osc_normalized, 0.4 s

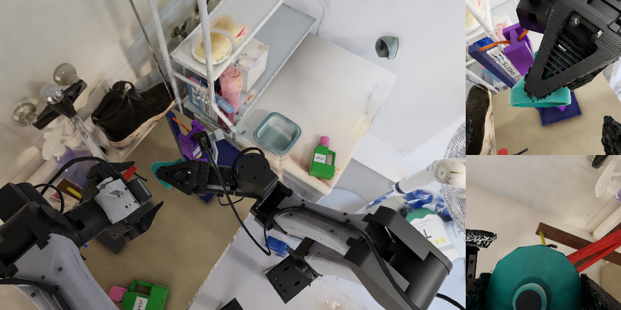R 317 21 403, 68 74 2, 28 -23 -93, 61. L 304 70 442, 22 -83 -52, -94 -4 -33, 92. Camera 71 30 987, 32 -23 -92, -58 -81 0

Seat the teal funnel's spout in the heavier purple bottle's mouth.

[-0.001, -0.001, -0.006, 0.005, 0.007, -0.001, 0.57, 0.004, -0.003, 0.000, 0.004, -0.002, -0.002, -0.95]
